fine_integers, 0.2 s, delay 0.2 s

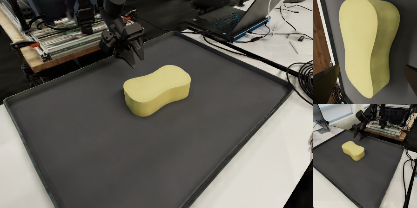R 478 -36 104, 76 1 -65, -65 8 -75, 86. Camera 932 -350 459, -52 47 -71, 65 76 1
47781,-3630,10417,-16364,17609,-7375,8550

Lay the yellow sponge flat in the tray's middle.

46977,-3580,14648,-16341,17652,-7318,8596
